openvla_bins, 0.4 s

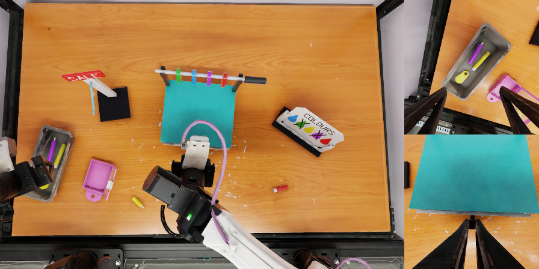R -19 53 673, 3 -51 86, 100 9 2, 11. L -425 98 628, -9 -10 99, 93 -38 5, 88. Camera 755, 2 -8 -100

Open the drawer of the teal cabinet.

127 163 126 130 129 129 24 128 128 128 128 128 128 254
